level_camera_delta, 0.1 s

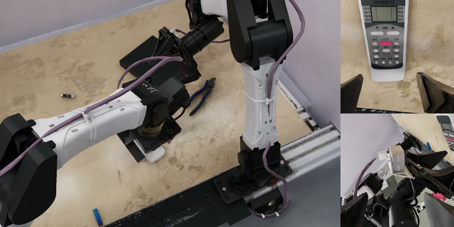R -29 560 459, -81 34 -48, 52 79 -31, 80. L -52 693 313, -15 97 21, 78 -1 62, 84. Camera 731, -1 86 52, 100 1 0

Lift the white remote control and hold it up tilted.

R500500500500500500501 L492519500499500502499
